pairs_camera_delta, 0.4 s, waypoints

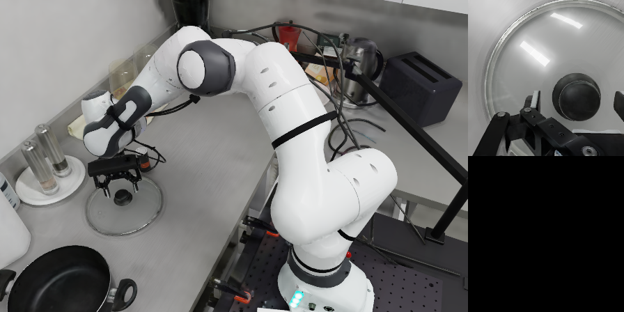R -356 121 1184, 7 85 52, -97 18 -17, 80. Camera 984, 0 -71 -71

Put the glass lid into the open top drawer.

position x=-8 y=+4 z=+9 rotation rx=+1.1 ry=-0.4 rz=+0.8 grip=-40
